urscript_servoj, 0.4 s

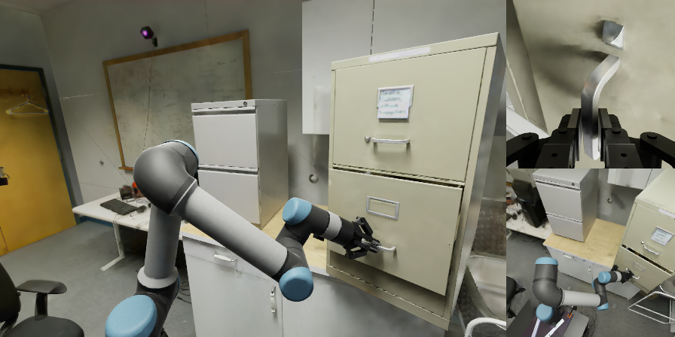R joints -239 -75 115 -189 -81 -114, 490 -487 223, 57 -65 -50, 56 -14 82, 12. Camera -253 -547 645, 82 52 -24, 53 -85 -5
servoj([-4.1741, -1.3161, 2.0133, -3.3070, -1.4168, -1.9954])
rq_move(219)

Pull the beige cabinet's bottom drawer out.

servoj([-4.2309, -1.3837, 2.0992, -3.3214, -1.3667, -2.0248])
rq_move(255)
